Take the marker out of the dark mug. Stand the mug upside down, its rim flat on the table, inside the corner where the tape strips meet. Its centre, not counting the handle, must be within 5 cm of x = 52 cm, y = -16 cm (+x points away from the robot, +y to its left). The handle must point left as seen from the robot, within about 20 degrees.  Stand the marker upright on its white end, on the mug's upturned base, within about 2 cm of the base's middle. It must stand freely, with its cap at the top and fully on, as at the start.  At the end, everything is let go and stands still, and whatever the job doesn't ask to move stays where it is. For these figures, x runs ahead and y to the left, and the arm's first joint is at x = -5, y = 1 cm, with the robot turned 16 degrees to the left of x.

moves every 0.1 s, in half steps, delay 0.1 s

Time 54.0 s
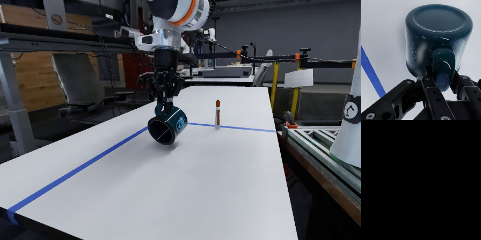C518 R481539398496599483585494447026e567401367

R466486554554494482490
R459490557552492482490
R459498561552492482490
R459504563552492480490
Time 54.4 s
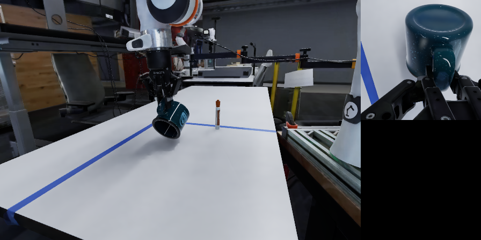C518 R482539404508599507587496450026e564402364

R459510565552492480490
R459512565552490480490
R459516567554490480490
R459518567554488480490
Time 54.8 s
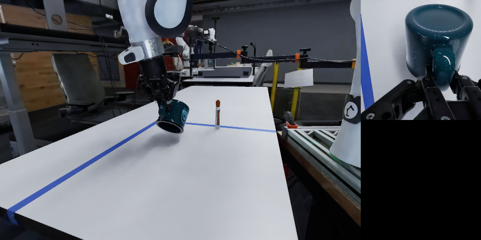C518 R482542411520593530588496453026e557406363

R459520567556488482490
R457522565556488482490
R459526563558488482490
R459528559558488482490
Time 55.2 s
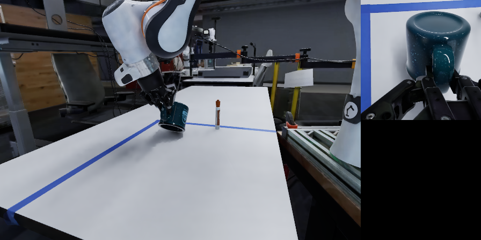C518 R482546419529580552590496456026e547412360

R462534555558486482490
R462538549555486484490
R461542537551486486490
R462544527545488489490
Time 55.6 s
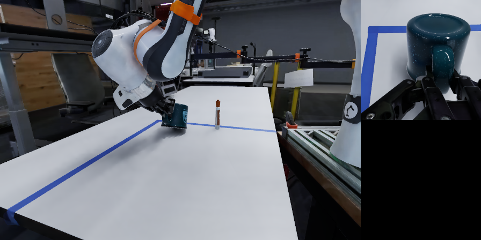C518 R482551425534562571591497459026e538421356

R460536519535488493490
R463534515526490496490
R465532513518490499490
R465530513514490501490
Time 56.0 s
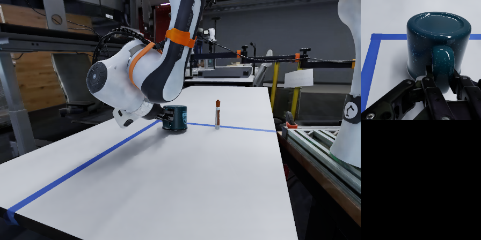C518 R481555426536550579592497460026e531429352

R467526511510492503490
R469528510508492505490
R469530506506492504490
R471532506506492504490
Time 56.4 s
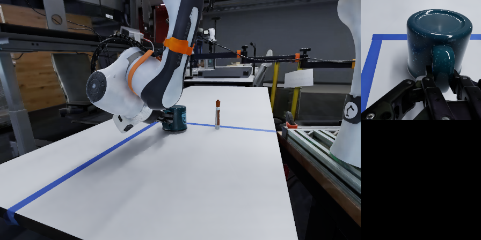C518 R481557427536548580592497461026e530432352

R472534504506492504490
R472532504506492504490
R472528504504492504490
R472524504504492502490
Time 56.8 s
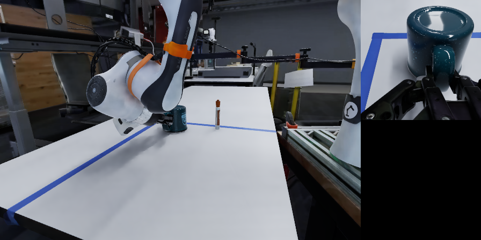C518 R481559427536548580592498460026e529433352

R474522504504492502490
R474520502504492502490
R474520502504492504490
R476518502502492504490
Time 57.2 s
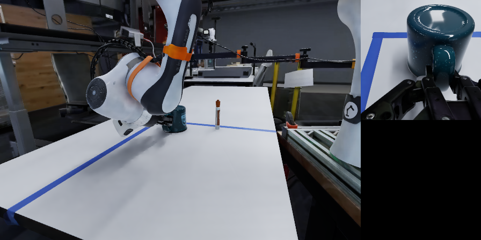C518 R480560427535546581592498461026e528434351

R478516498500494504490
R484516499500496504490
R486516497
R488516497
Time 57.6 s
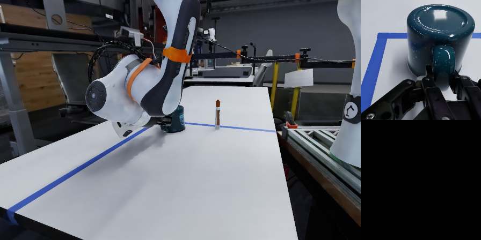C518 R479560428534546582593499462026e528435351

R488516495
R490516495
R492516495
R492516495
